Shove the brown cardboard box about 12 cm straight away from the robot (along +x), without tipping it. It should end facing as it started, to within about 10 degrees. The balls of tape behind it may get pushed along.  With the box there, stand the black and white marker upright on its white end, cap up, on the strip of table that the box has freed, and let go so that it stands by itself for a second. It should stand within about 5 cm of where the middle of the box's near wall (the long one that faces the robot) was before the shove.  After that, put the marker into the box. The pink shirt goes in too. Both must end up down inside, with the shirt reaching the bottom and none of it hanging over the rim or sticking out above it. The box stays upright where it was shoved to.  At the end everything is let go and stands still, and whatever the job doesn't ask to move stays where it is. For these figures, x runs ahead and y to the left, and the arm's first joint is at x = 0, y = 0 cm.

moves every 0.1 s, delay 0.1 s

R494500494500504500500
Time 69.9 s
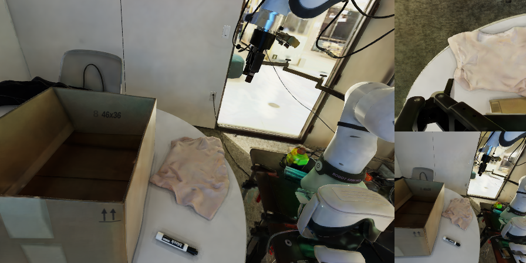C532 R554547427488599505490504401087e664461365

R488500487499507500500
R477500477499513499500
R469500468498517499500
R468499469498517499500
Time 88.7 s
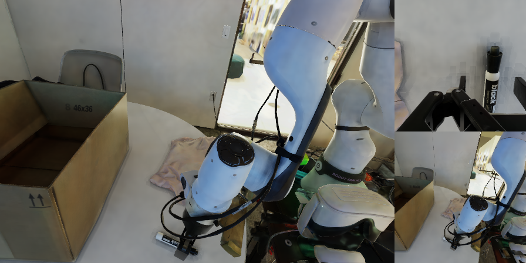C532 R512634320485599506466500406060e576479351

R494511498500501501495
R494512498
R494509498500500500493
R494507498501500500493
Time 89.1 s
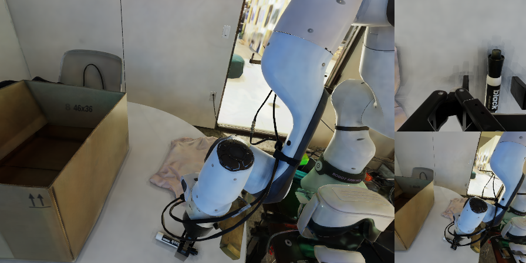C532 R512637320484599506465500406053e575480350

R493504498501500500488
R493503498500500501494
R494503499500500501487
R495504499501500500493
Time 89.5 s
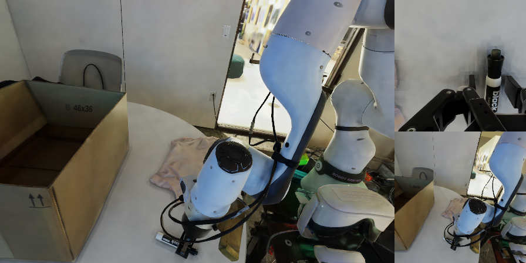C532 R511637320484599506465500406040e575481349

R496504499501500500461
R500500500
R500500500500500500504
R501501500500500500512
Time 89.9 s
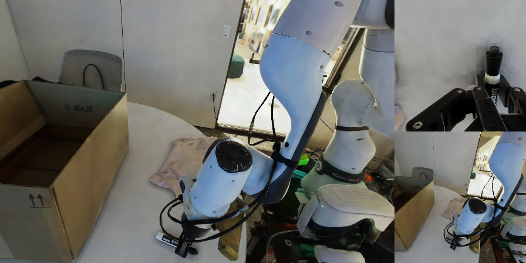C532 R511637320483598506465500406019e575481349

R501501501500500500516
R501501501500500500510
hold
hold
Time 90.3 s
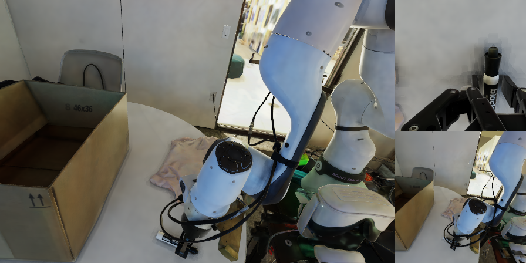C532 R511637320483598506465500406033e575481349

hold
R501500500500500500467
R501500500500500500467
R501500500500500500469
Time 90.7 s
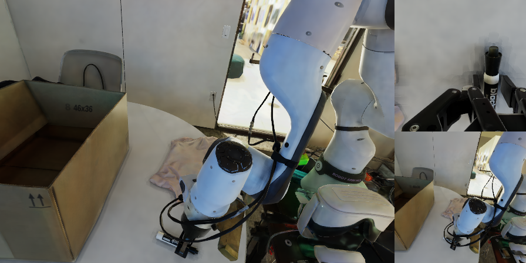C532 R511637320483598506465500406026e575481349

R502501499500500499478
R502501499500500499483
R502501499500500499483
R502501499500500499483
R502501499
R502501499
R502501499
R502501499
R502501499
R502501499
R502501499
R502501499
R502501500
R502501500
R502501499
R502501499
R501497501502498498490
R500494503504496497490
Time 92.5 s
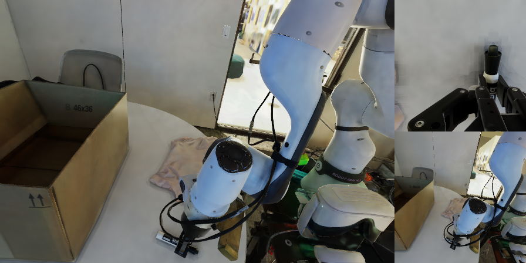C532 R511637320483598506466500406017e575481349

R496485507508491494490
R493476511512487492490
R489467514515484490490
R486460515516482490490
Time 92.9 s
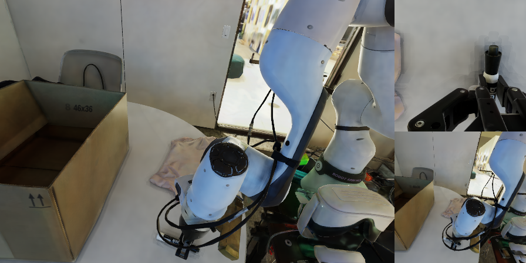C532 R511636321488599512474508404017e575480351

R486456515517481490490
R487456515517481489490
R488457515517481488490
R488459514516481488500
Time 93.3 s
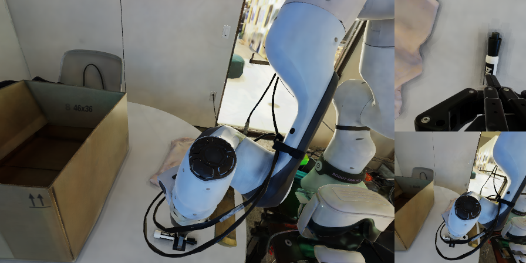C532 R507626325494596527494527404001e577478352

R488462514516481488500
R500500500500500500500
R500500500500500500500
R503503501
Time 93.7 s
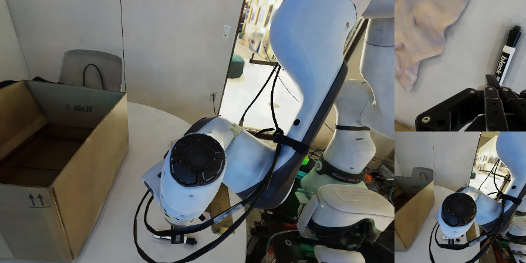C532 R505620327497593536509536407000e578477351

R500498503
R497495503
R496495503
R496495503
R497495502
